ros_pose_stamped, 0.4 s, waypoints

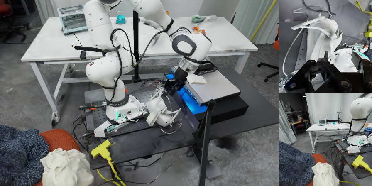R 276 -99 191, -48 -6 -88, -83 -31 47, 56. Camera -73 -768 888, 20 71 -68, 96 -27 0
pose: {position: {x: 0.2760, y: -0.0990, z: 0.1913}, orientation: {x: 0.787, y: -0.565, z: -0.183, w: 0.168}}
gripper: {position: 0.0559}

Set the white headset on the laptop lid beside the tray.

pose: {position: {x: 0.2724, y: -0.0984, z: 0.1742}, orientation: {x: 0.790, y: -0.563, z: -0.180, w: 0.160}}
